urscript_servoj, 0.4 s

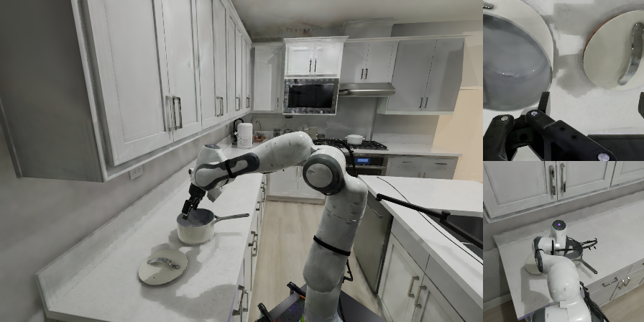R joints 16 -7 6 -123 8 135 -20, 543 240 215, 28 21 -94, -59 81 0, 87. Camera -312 622 723, 75 -60 -27, -62 -78 0
servoj([0.2755, -0.1223, 0.1102, -2.1441, 0.1403, 2.3598, -0.3511])
rq_move(2)

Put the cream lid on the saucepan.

servoj([0.2835, -0.1081, 0.1201, -2.1508, 0.1332, 2.3822, -0.3295])
rq_move(85)
